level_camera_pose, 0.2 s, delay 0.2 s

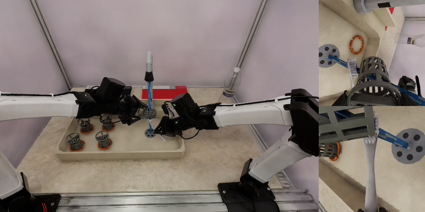R 7 519 424, -70 67 25, 71 62 32, 13. L -65 461 482, 67 58 47, 48 -81 33, 58. Camera 638, 2 66 75, 100 -2 0
R502630356430567525571562532013 L484615370567558547548419533058

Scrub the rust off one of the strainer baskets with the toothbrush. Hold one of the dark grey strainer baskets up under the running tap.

R502627356430566525571563531000 L484615370566558547548419533017
